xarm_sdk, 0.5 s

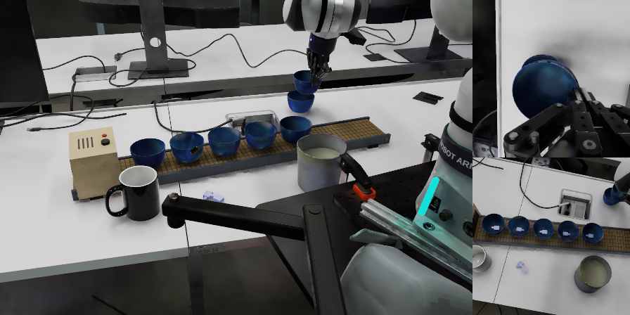R 708 -145 127, 21 -2 -98, -98 6 -21, 4. Camera -384 528 667, 79 -30 -54, -36 -93 0
arm.set_servo_cartesian([708.4, -145.5, 127.2, -167.8, -0.3, -93.7])
arm.set_gripper_position(36)

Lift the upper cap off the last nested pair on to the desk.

arm.set_servo_cartesian([616.2, -146.4, 138.8, -168.3, 0.1, -93.8])
arm.set_gripper_position(0)
